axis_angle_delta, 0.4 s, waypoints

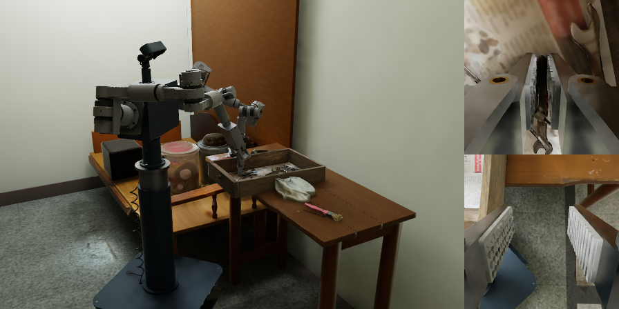R 419 -37 200, 29 31 -90, 74 -67 0, 41. L 296 263 23, -3 5 -100, -37 93 6, 8. Camera 929 -1619 846, -32 88 -34, 94 34 0

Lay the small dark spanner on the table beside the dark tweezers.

right position: 0.0 0.0 0.0; gripper: 4.3
left position: 0.7 0.3 2.0; rotation: 0.94 0.33 -0.03 20.1; gripper: 0.5
